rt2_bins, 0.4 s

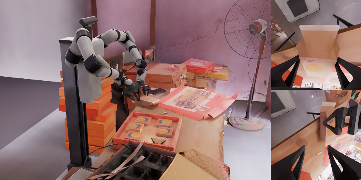R 287 76 106, 21 49 -85, 31 79 53, 59. L 290 209 42, 17 -15 -97, 35 93 -8, 88. Camera 906 -1661 824, -32 88 -34, 94 34 0

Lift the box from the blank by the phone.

0 128 128 128 128 128 128 84 130 130 123 139 123 129 1
